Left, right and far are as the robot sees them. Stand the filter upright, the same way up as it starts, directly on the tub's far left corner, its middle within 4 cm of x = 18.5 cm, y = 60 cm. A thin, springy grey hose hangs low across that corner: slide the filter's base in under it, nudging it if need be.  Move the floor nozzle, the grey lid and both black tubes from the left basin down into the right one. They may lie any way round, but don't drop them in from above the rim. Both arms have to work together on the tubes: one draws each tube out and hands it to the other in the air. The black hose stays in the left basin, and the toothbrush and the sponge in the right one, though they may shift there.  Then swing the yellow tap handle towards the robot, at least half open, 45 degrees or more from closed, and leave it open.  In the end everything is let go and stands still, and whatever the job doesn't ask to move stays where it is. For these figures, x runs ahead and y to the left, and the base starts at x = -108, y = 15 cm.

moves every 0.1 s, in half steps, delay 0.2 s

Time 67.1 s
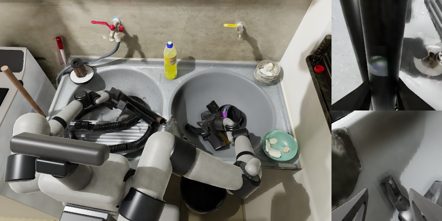C557 R537750403431556546564517575052e553671307 L444760437551581530454554430031e384693345

R489498518494496499500 L511444504501494506490
R487494522492496499500 L527428502505498503490
R486492516 L517450505
R488488516496496501518 L520460509505496505490
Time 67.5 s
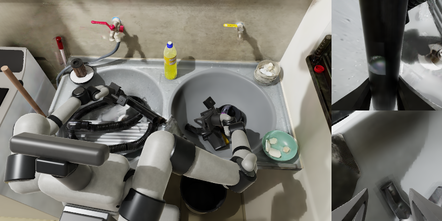C557 R535750406430557543563520575052e552672310 L445751438548582532454554430031e380691344

R490490516492494499518 L531458513508492509490
R487486520492494499510 L551442514511496508490
R489484518 L539452514509498503490
R494478511494496501500 L535456519509496507490
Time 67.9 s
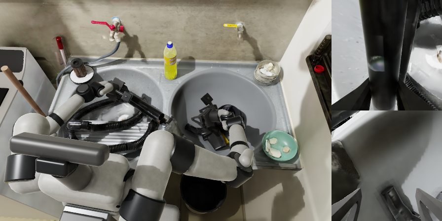C557 R533749409429559538560523576069e550672314 L450743439543583536453555431031e380690344

R497472507488494500500 L539458518510492511490
R496460513489492498500 L561444516511494508490
R494468513496494499500 L545450517511498502490
R500460502492494499500 L541452518511496506490
